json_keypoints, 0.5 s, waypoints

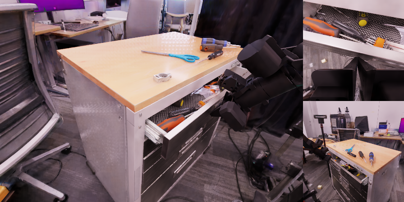R 311 198 -83, 56 19 -81, 31 -95 -1, 0. Camera 170 590 200, 60 -57 -57, -66 -75 6
{"arm": {"points": [243.4, 175.6, 13.4, 307.5, 207.6, -83.4, 313.7, 188.6, -83.5]}}

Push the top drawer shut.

{"arm": {"points": [295.6, 170.5, 10.2, 367.0, 205.1, -80.4, 373.2, 186.1, -80.5]}}
